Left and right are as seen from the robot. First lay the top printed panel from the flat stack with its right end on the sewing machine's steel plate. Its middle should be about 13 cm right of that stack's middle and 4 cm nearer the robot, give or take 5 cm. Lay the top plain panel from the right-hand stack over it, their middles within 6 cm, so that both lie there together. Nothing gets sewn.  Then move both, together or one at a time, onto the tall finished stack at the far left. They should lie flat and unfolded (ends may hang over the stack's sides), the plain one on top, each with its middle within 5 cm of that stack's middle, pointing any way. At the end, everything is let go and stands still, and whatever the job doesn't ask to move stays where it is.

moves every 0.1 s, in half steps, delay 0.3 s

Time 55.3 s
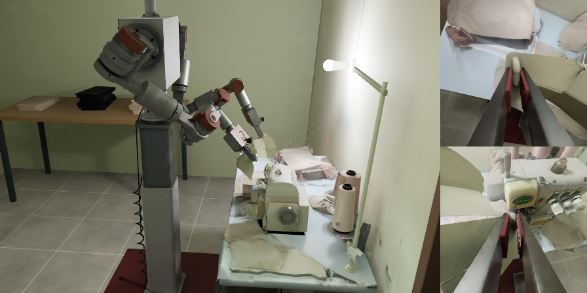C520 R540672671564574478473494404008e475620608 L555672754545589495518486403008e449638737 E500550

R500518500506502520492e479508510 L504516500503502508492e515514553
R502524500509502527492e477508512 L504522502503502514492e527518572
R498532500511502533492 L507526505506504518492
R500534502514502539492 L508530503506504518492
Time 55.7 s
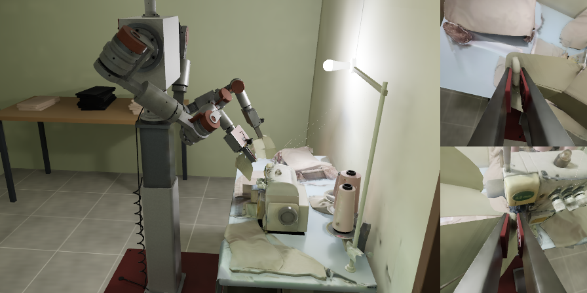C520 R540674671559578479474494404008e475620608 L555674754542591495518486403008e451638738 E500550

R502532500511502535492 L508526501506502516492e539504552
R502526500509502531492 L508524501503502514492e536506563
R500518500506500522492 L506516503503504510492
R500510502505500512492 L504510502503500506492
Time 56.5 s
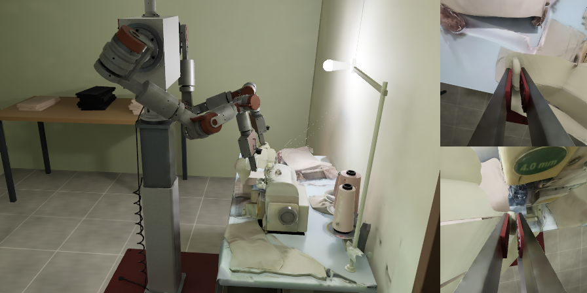C520 R540684671523597489475495403008e478616611 L557683754524597499517494402008e463640754 E500550

hold
hold
hold
hold
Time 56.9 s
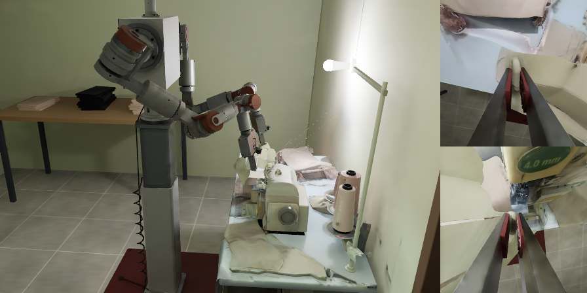C520 R540684672522597490474496403008e480616610 L557683754524597499517495402008e464640757 E500550

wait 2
L500508500
R502500500502500500492 L500514500502502502492
R502502500504500498492 L500524502504500504492e503502528
R500504500504500496492 L500534502504500504492e503502536
R500502500504500498492e506508479 L500536504504502504492
R502502500506500497492e510506475 L500534502504500504492
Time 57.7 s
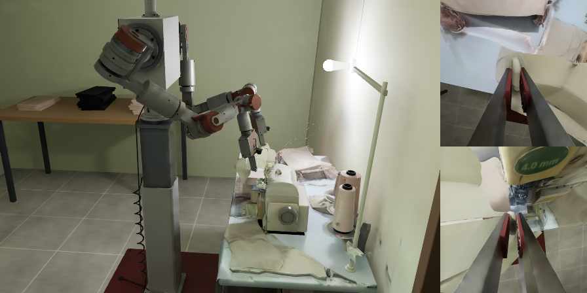C520 R540684671522597491474497403008e480616610 L558685754523597500517496402008e464640758 E500550

L500524500
R502504498 L500514498e504500522
R500508500 L499510492e504500524
R500512500 L499508490498502502492
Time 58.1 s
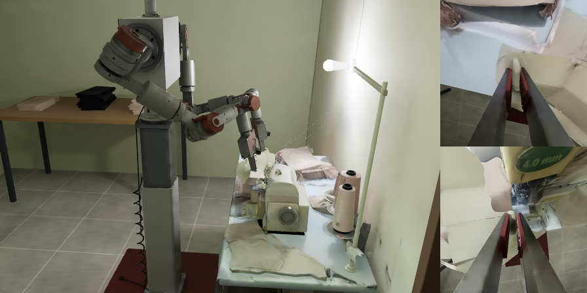C520 R540684672524597493474500403008e480617607 L558692754520598502517499401008e464640762 E500550

R502520500502500498492 L498510480494500503492
R502528500502500496492 L497512470492500501492
R502530500500500496492 L497514466490500501492
R502530500500500496492 L497516468488500501492e501500514
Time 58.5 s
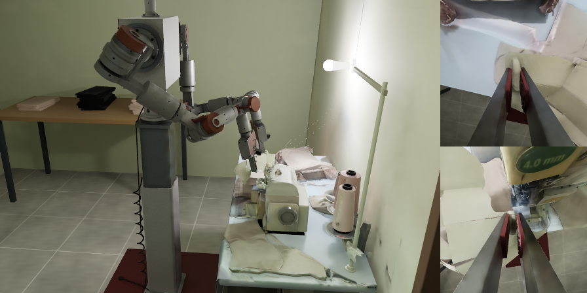C520 R541686672525597494474501403008e480618606 L557694753519598502517498401008e465640765 E500550

R500522502 L498512478492500501492e504500522
R500516502500500498492 L499510488496502502492
R500508500 L499504494
hold
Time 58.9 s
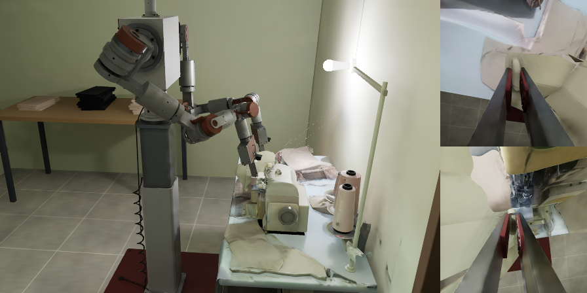C520 R541692671527596493474501403008e478619606 L557697746519598494517491402008e464640765 E500550

hold
hold
hold
hold
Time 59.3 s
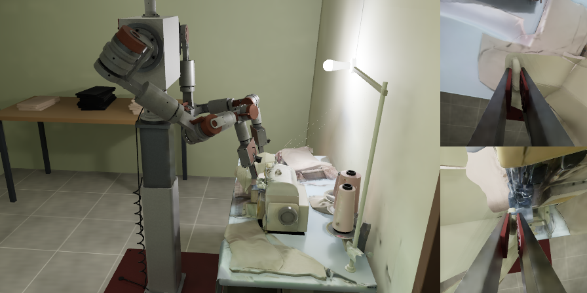C520 R541694671528596493474500403008e478619606 L556698745518598493517490402008e464640766 E500550

hold
hold
hold
hold
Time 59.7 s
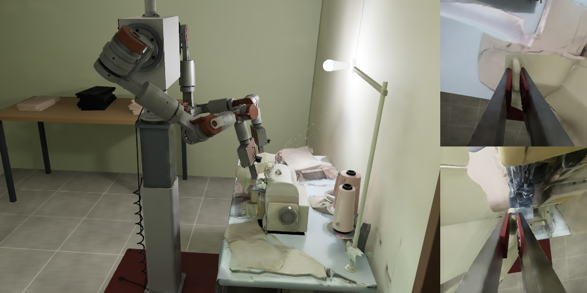C520 R541694671528596493474500403008e478619606 L556698745518598493517490402008e465640766 E500550

L501502506502500500492
L501502514506500499492
L503502528512500501492
L504502540516500502492
L506502544518500504492
L506502544518500504492e520496522
L505500530512500501492e514496519
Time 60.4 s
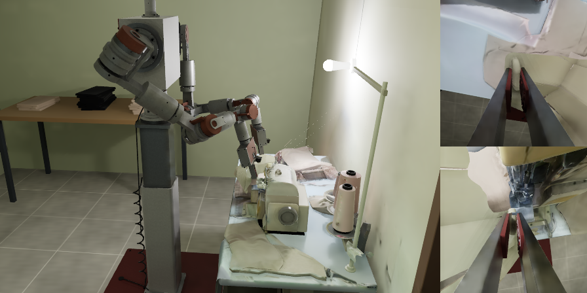C520 R541694671528596493474501403008e478619606 L556698749517599499516496401008e465640767 E500550

L502500520508500501492
L501502510
hold
hold
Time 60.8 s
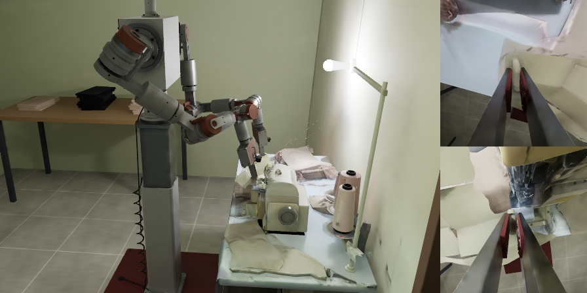C520 R541693671528596493474501403008e478619607 L557699756515598510517507402008e469639770 E500550

hold
hold
hold
hold
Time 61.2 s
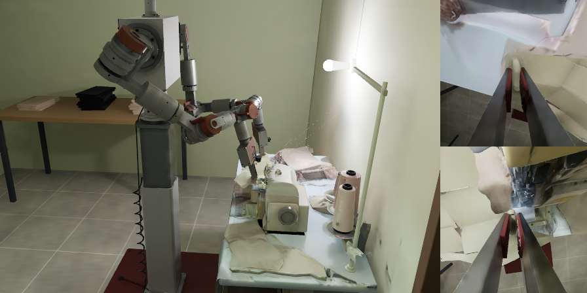C520 R541693672528596494474501403008e478619607 L557699757514598511517508402008e469639770 E500550

L500500502502500500492
L500500504506500499492
L501502506510500501492
L501502508512500503492
L501500506510500501492
L502500504508500501492
